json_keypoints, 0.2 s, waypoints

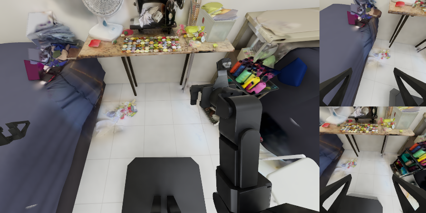R 477 -143 182, 82 9 -57, 11 -99 0, 99. L 371 632 77, 78 20 -60, 26 -97 1, 99. Base. Camera 217 24 500, 50 0 -87, 0 -100 0
{"right": {"points": [378.7, -154.7, 250.1, 470.1, -84.1, 182.0, 483.6, -202.8, 182.0]}, "left": {"points": [277.5, 608.1, 148.6, 386.0, 574.6, 77.5, 355.1, 689.9, 76.2]}, "base": [0.0, 0.0, 0.000]}

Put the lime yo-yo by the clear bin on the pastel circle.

{"right": {"points": [383.2, -150.5, 246.3, 473.0, -78.9, 177.1, 488.2, -197.4, 177.3]}, "left": {"points": [274.1, 615.6, 149.4, 382.0, 580.6, 78.0, 352.8, 696.2, 76.8]}, "base": [0.0, 0.0, -0.001]}
